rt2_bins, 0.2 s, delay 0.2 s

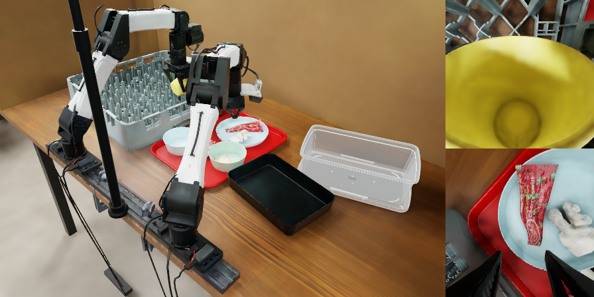R 480 11 89, 24 14 -96, -64 -72 -26, 52. L 434 239 127, -4 -1 -100, -12 -99 1, 65. Camera -364 -705 711, 60 55 -58, 67 -74 0

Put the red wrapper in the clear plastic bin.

0 128 128 128 128 128 128 118 128 127 128 129 128 128 23
